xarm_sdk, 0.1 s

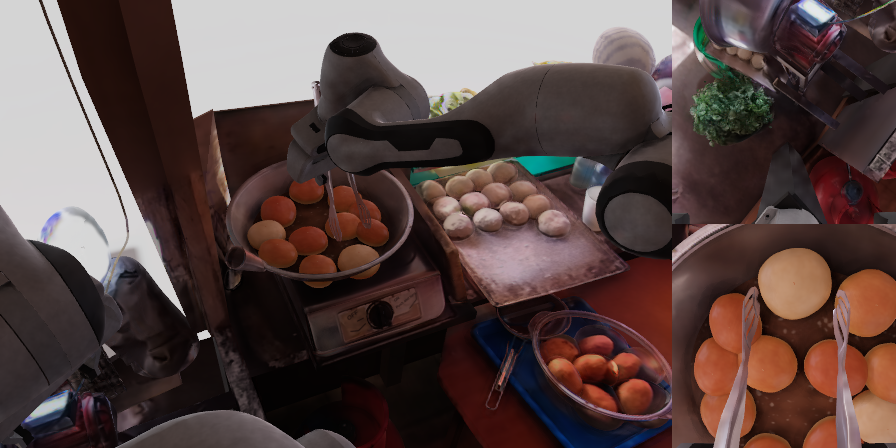R 606 106 327, 21 4 -98, -40 91 -5, 57. L 154 512 408, 0 -1 -100, 75 -66 0, 78. Camera -242 279 983, 72 -15 -67, -20 -98 0
right.set_servo_cartesian([606.3, 105.8, 326.6, -177.1, 12.1, -155.6])
right.set_gripper_position(620)
left.set_servo_cartesian([154.1, 512.0, 407.6, 179.7, 0.2, 48.7])
left.set_gripper_position(850)

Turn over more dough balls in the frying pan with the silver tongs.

right.set_servo_cartesian([617.2, 114.4, 314.1, -179.9, 2.9, -151.4])
right.set_gripper_position(614)
left.set_servo_cartesian([154.1, 512.1, 407.6, 179.7, 0.2, 48.8])
